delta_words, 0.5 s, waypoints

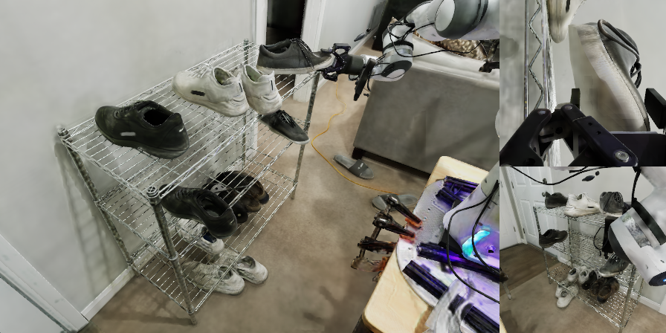R 266 438 1071, -98 -18 -12, 18 -98 0, 66. Camera 634, 0 68 74, 100 -1 0

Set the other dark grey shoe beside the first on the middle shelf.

R right 2 up 7 near 8 tipnear 1 ccw 1 tipright 1 close 40
